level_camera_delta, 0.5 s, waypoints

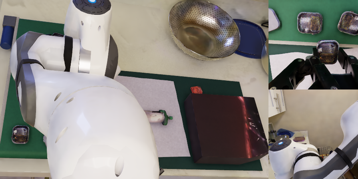R 37 769 452, 0 100 2, -13 -2 99, 39. Camera 859, 21 82 53, 97 -25 0

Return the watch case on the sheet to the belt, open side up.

R378509495498505501461
